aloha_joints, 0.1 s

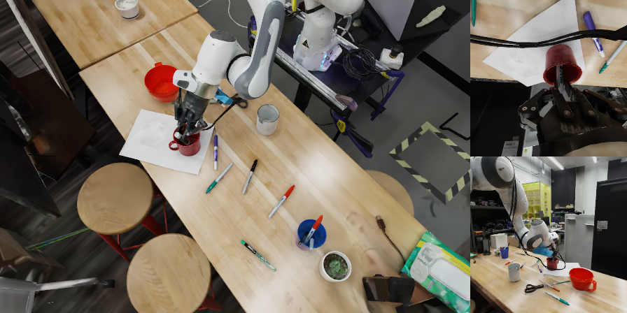R joints -1 20 7 -130 22 188 -21, 672 24 102, 60 3 -80, -4 100 1, 25. Camera 886 531 962, -30 -34 -89, -75 66 0
[-0.015, 0.357, 0.114, -2.263, 0.378, 3.273, -0.369, 0.28]

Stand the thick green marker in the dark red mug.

[-0.054, 0.356, 0.152, -2.272, 0.376, 3.293, -0.377, 0.39]
